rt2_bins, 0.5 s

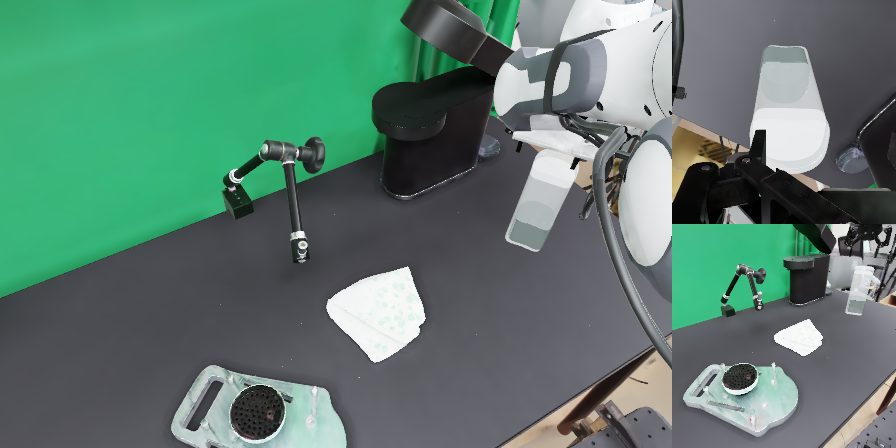R 534 -336 263, 15 -20 -97, 79 62 0, 84. Camera 79 272 871, 59 -27 -76, -42 -91 0

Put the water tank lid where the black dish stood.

0 121 121 120 129 128 130 0
